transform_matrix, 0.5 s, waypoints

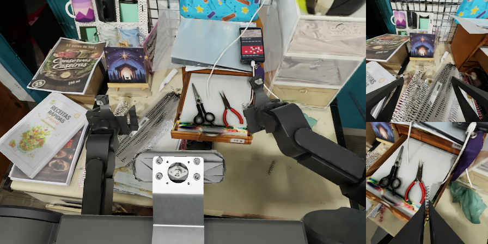R 406 -173 217, 59 26 -77, 38 -92 -2, 6. L 446 230 185, 93 0 -36, 1 -100 3, 99. Camera -4 -17 841, 52 5 -85, 3 -100 -4
right matrix: 0.714 0.381 0.587 0.406 0.284 -0.924 0.255 -0.173 0.640 -0.016 -0.769 0.217; gripper: 0.006
left matrix: 0.364 0.007 0.931 0.446 0.026 -1.000 -0.003 0.230 0.931 0.026 -0.364 0.185; gripper: 0.099

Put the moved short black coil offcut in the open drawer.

right matrix: 0.839 0.254 0.482 0.504 0.218 -0.967 0.130 -0.164 0.499 -0.004 -0.867 0.194; gripper: 0.002
